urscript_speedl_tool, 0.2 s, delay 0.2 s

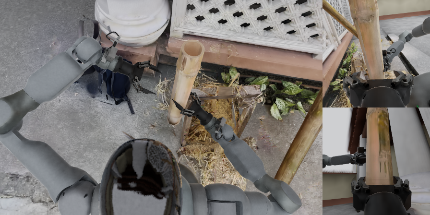R 87 842 412, -75 -44 49, 53 5 85, 76. L -3 762 424, 87 46 -19, -26 9 -96, 97. Camera 1428, 1 92 38, 100 -1 0

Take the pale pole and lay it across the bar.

speedl(in_tool([-0.013, -0.018, 0.027, 0.10, 0.07, -0.07]), a=5) # right
rq_move(162) # right
speedl(in_tool([0.000, 0.000, 0.000, 0.00, 0.00, 0.00]), a=5) # left
rq_move(0) # left
